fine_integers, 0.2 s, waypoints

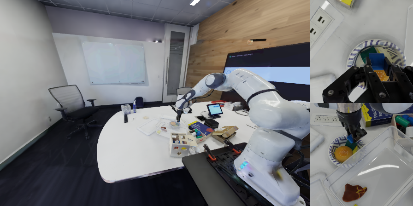R 689 24 85, -3 -1 -100, -67 74 1, 29. Camera -166 586 700, 90 -26 -36, -27 -96 2
68850,2421,8541,11223,-28954,-4,2940

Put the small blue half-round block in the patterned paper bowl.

69669,2386,5998,11858,-29013,-174,21
